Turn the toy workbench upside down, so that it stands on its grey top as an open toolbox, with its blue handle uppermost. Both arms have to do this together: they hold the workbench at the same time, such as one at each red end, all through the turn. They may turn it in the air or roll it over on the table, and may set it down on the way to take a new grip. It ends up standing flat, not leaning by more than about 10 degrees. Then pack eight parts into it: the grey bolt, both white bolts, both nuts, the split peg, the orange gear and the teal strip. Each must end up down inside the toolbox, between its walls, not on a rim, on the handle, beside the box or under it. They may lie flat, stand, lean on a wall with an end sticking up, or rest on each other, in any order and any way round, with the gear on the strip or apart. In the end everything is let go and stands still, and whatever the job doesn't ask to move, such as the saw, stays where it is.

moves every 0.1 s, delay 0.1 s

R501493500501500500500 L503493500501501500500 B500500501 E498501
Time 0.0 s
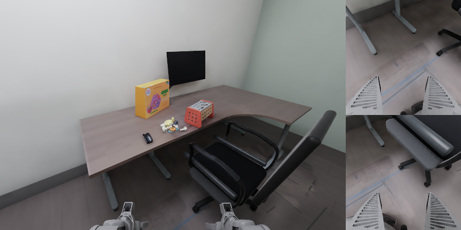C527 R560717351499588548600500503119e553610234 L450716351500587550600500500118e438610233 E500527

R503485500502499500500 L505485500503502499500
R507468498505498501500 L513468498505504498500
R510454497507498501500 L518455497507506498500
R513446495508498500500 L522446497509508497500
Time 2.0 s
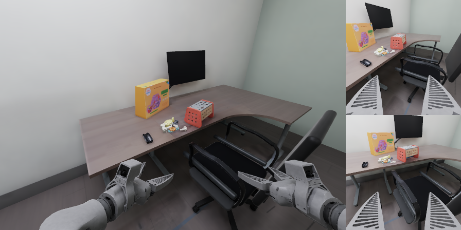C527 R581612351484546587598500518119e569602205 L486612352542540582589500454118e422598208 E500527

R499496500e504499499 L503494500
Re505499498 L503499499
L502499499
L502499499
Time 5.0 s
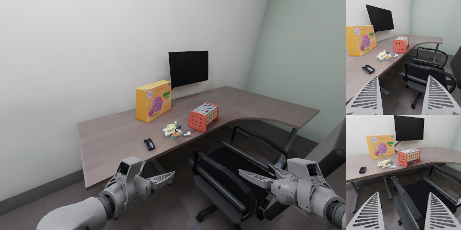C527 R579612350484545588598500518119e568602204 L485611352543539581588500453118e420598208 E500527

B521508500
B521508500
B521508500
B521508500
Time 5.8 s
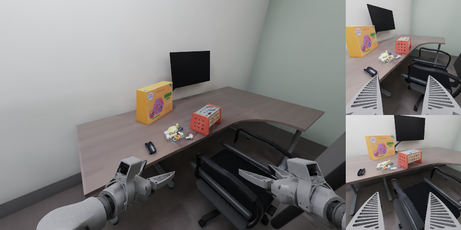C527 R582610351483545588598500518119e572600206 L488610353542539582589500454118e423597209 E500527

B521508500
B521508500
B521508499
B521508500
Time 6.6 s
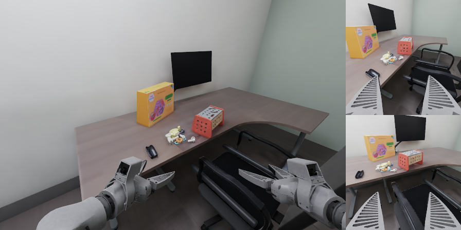C527 R579611348484545588598500518119e568602202 L485611350543539581589500453118e420598206 E500527

B521508500
B521508500
B521508500
B521508500
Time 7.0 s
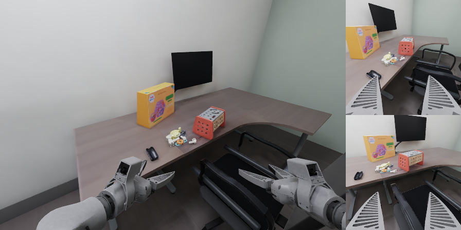C528 R577613347484545588598500518119e565603201 L483613349543539581588500453118e417600206 E500527

B520508500
B520508500
B520508499
B521508499
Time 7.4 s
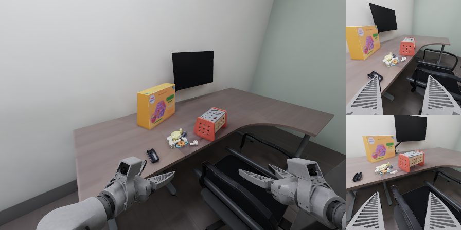C527 R580611349484545588598500518119e569602204 L486611351543539581589500453118e421598208 E500527

B521508500
B521508500
B521508499
B521507500
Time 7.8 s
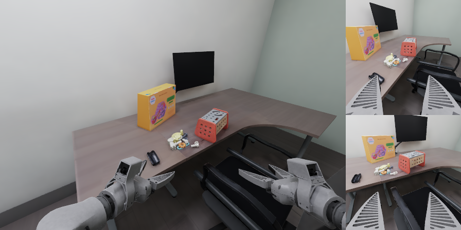C527 R580613349484545588598500518119e570603204 L487612351543539581589500454118e421600207 E500527

B521507500
B521507500
B521508499
B521508499
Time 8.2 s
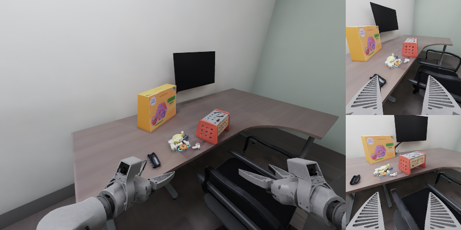C527 R579610347483545587598500519119e570600201 L486610348542539582589500454118e421597204 E500527

B521508500
B521508500
B521508500
B521508499
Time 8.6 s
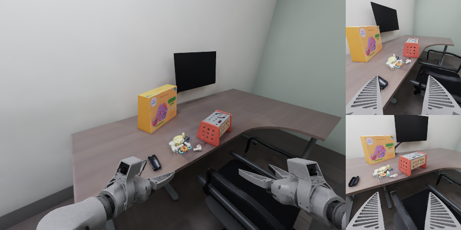C527 R580613349484545588598500518119e569603204 L486613351543539581588500453118e420600208 E500527

B521508499
B521508500
B521508500
B521508499
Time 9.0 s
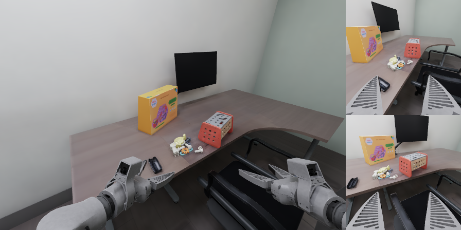C527 R580613347484545588598500518119e568604202 L486613350543539581588500453118e420600206 E500527

B521508499
B521508500
B521508500
B520508500
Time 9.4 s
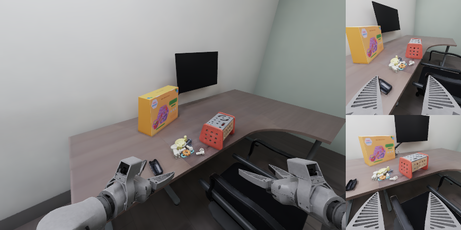C527 R581610350484545588598500518119e570600205 L487610352543539581589500453118e421597209 E500527

B520508500
B520507500
B521507499
B521507499
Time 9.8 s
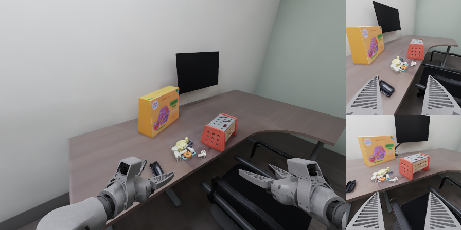C527 R581612350484545588598500518119e570603205 L487612352543539581589500454118e422599208 E500527

B521508500
B521508500
B521508500
B521508500
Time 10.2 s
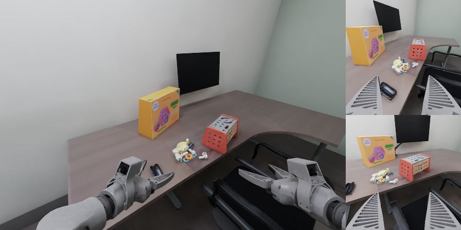C528 R580612349483545587598500519119e571603203 L486612350542539582589500454118e422599206 E500527

B521508499
B521508499
B521508500
B521508500
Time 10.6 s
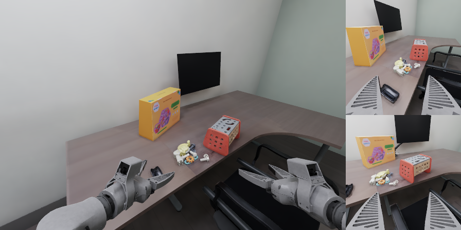C527 R580608350483545588598500518119e570598205 L486608352542539582589500454118e421595208 E500527

B521508499
B521508500
B521508500
B521508500
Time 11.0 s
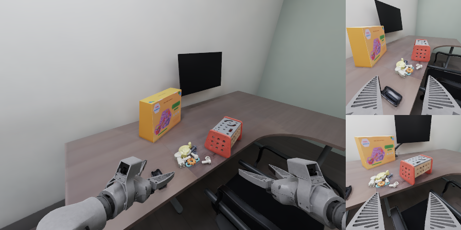C528 R580613350483545587598500519119e570603204 L486613351542539582589500454118e422600207 E500527

B521508500
B521507499
B521507499
B521507500
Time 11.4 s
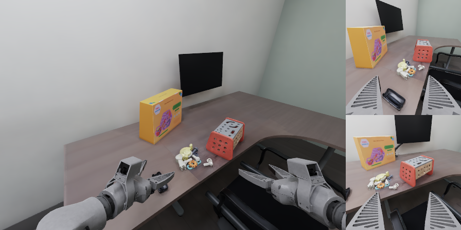C527 R581611350484545588598500518119e570601204 L487611352543539581588500453118e421598209 E500527

B521506500
B521505500
B521504500
B522503500
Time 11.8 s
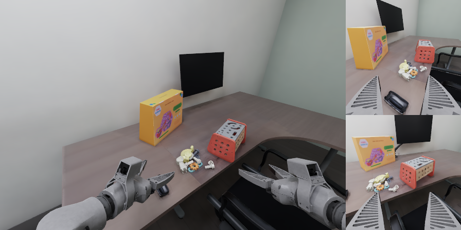C527 R582611350483545587598500519119e573601204 L488611350542539582589500455118e424598206 E500527

B522502500
B522501500
B522501500
B522501499
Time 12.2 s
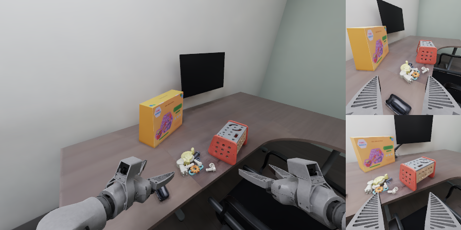C528 R582612350484545588598500518119e571602205 L488611352543539581588500453118e422598209 E500527

B522501500
B522501500
B522501500
B522501500
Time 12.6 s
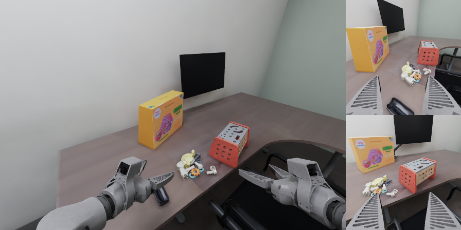C528 R582615349484545588598500517119e570606203 L488615351543539581588500453118e421602208 E500527

B522501500
B522501500
B522501500
B522501500
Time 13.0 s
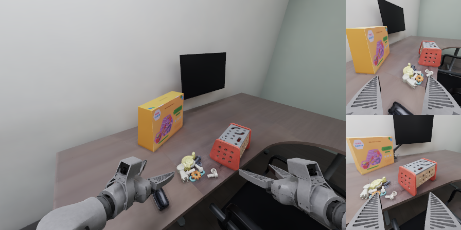C528 R580612350484545588598500518119e570602205 L486611352543539581589500454118e421599209 E500527

B522501500
B522501500
B522501500
B522501500
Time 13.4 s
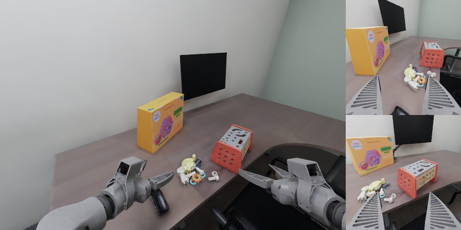C527 R581610356484545588598500518119e570601211 L487610359543539581588500453118e421597215 E500527

B522501500
B522501500
B522501500
B522501500
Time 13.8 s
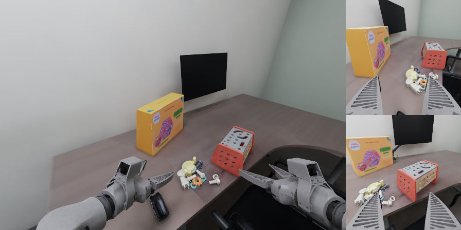C528 R581613349484545588598500518119e570603204 L487613351543539581589500454118e422600207 E500527

B522500500
B522500500
B522500500
B522500500
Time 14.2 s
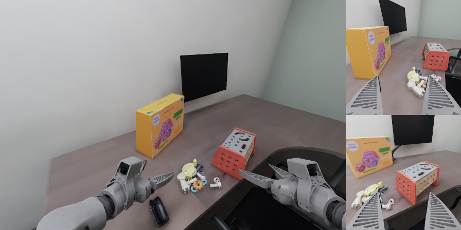C527 R578612347484545588598500518119e566602202 L484612350543539581588500453118e418599206 E500527

B522500500
B522500500
B522500500
B522500500
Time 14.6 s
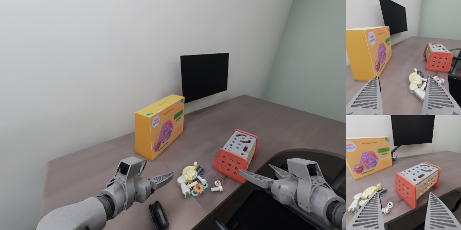C528 R578612346484545588598500517119e567602200 L484612348543539581588500453118e418599205 E500527

B517500500
B512500500
B507500500
hold
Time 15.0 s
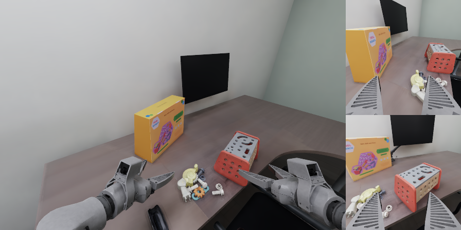C526 R579610353483545587598500519119e570600207 L485610354542539582589500455118e422597209 E500527

hold
hold
hold
E442608
E442608
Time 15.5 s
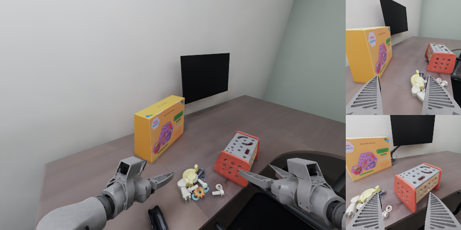C526 R579610353483545587598500519119e570600207 L485610354542539582589500455118e422597209 E499530

E479562
E499514
hold
hold
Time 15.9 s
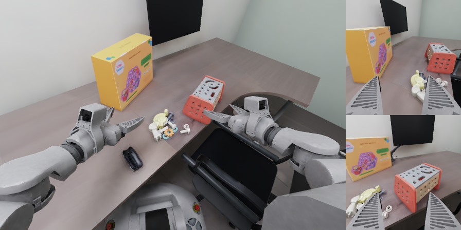C548 R558606360469545583594500535119e573596215 L465605345528539588595500470118e426592193 E488548

B507500500
B512499499
B517499499
B520498500
B521498500
B522498499
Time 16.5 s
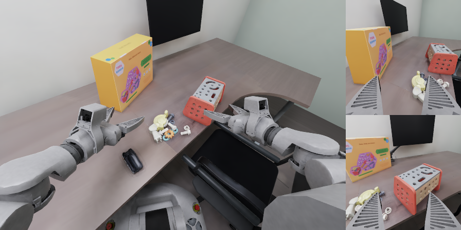C548 R559604359470545584594500534119e572595214 L466604346529539587595500468118e425591194 E488548

B522497499
B522497500
B522497500
B521497499
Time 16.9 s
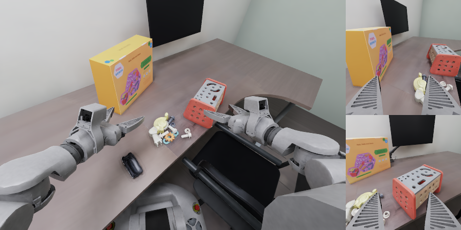C547 R559604359469545584594500534119e573595213 L466604345528539587595500469118e426591192 E488548

B521497499
B521497499
B521497500
B522497500
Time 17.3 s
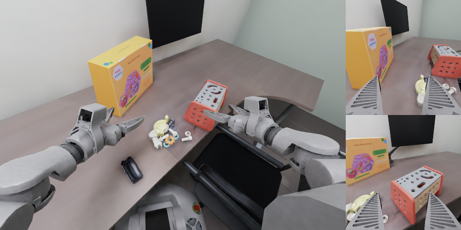C548 R562606359468545583593500535119e578596214 L470605344527539588595500470118e431593191 E488548

B522497499
B522497499
B522497500
B522497500
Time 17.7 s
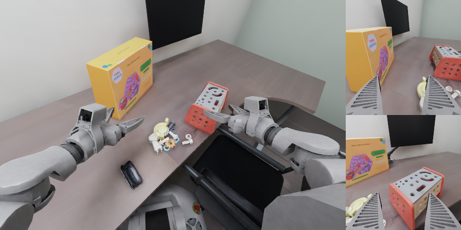C548 R561609358468545583594500535119e577599213 L469609343527539588595500470118e430596190 E488548

B522497499
B522497499
B521497499
B521497500
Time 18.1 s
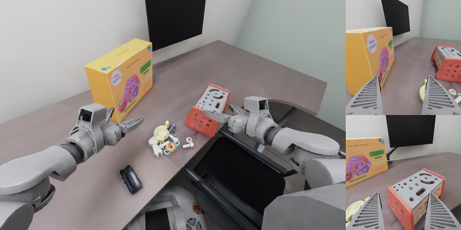C548 R563603359469545584594500534119e578593214 L471602345528539587595500469118e431589192 E488548

B521497500
B521497499
B522497499
B522496499
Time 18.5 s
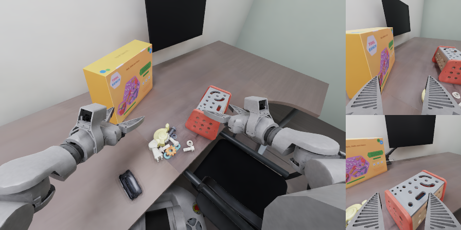C548 R558604360468545583594500535119e574595215 L465604345527539588595500470118e427591192 E488548

B522496500
B522497500
B522497499
B522497499
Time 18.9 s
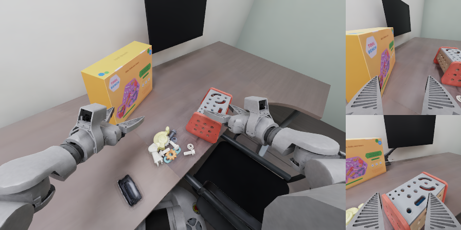C547 R558602364469545583594500535119e573592219 L465602350528539588595500470118e426589197 E488548

B517497500
B512498500
B507498500
hold
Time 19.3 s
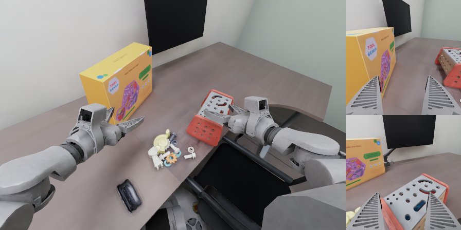C547 R560601360469545584594500534119e574592215 L467601346528539587595500469118e427588193 E488548

hold
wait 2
R505500493499493499492
R510500486497486497492
R518502475495476495475
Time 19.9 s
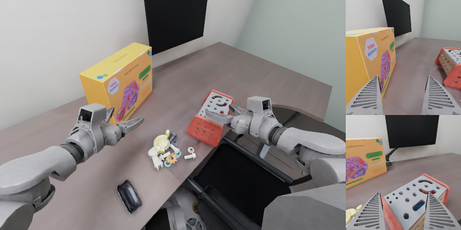C547 R561601358464547581591500541112e579590215 L467601345528539587595500469118e427588193 E488548

R523503467494468495478
R526514465494467494472
R525523467494469494482
R520544477495479495489e536471507
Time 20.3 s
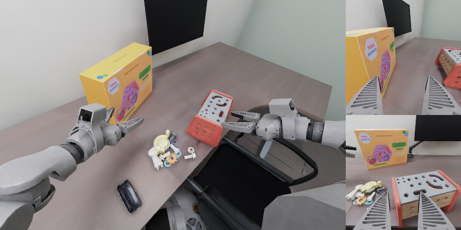C547 R569604345437555555566499575071e603581219 L467601346528539587595500469118e427588193 E488548

R514560488497488496500e520481501
R507566489498492498495
R508563493499494499500
R505544498500496500500e507496507
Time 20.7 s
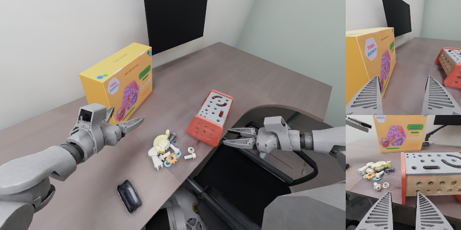C547 R575631338431560540550501586061e611574221 L467601346528539587595500469118e427588193 E488548

R503526501e512489506
R502513498
R501505498
hold
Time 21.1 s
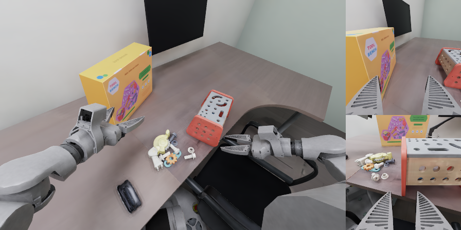C547 R576638338430560539549500587061e613573223 L467601346528539587595500469118e427588193 E488548

hold
hold
hold
hold
hold
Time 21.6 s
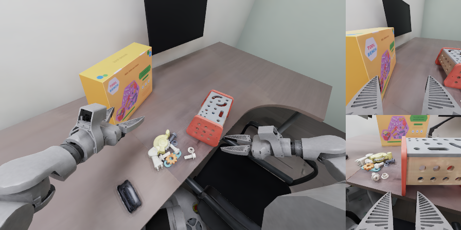C547 R576638338430560539549500587061e613573223 L467601346528539587595500469118e427588193 E488548

hold
R493506504500499499486
R486512507500499499486
R484515511500500499484
R483516512500500500490e503501511
R486513511500500500492e505499510
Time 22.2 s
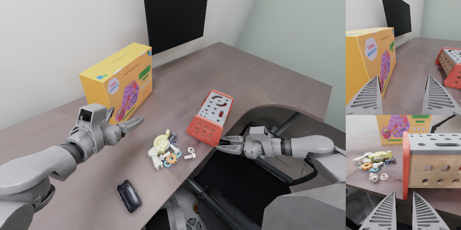C547 R568644341430560538548501587035e613575226 L467601346528539587595500469118e427588193 E488548

R489509509
R494504506500500499467
R499501503500500499468
R500500501500500500486
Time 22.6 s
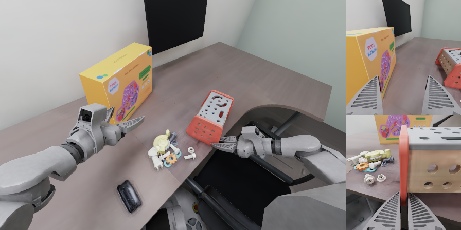C547 R565646343430560538548501588016e614575228 L467601346528539587595500469118e427588193 E488548

R501500501500500500486
R501500501500500500486
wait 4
R498494502
R497488504500502500490
R488488519500509500490
